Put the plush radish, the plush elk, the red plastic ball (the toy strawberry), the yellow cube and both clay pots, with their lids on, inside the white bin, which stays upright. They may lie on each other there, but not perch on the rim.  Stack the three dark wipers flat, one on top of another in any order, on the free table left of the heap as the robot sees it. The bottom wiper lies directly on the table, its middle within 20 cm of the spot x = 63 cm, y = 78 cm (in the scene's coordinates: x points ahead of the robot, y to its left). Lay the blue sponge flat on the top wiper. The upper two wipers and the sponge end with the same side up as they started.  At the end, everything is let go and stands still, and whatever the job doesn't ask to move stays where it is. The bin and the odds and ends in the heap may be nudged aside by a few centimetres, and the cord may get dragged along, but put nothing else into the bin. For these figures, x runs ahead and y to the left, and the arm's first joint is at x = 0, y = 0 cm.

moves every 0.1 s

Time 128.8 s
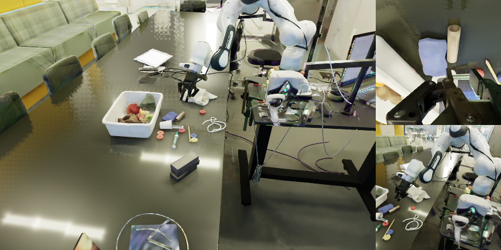C534 R493681574469585458587508451031e587557642

R487516566497496501500
R483520543497498501500
R480524524
R481521510
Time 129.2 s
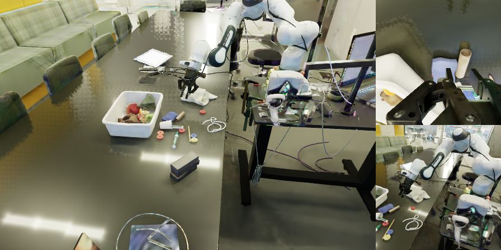C534 R492684586469584455588508454031e594564654

R483517505
R485513507
R486511510
R487509511
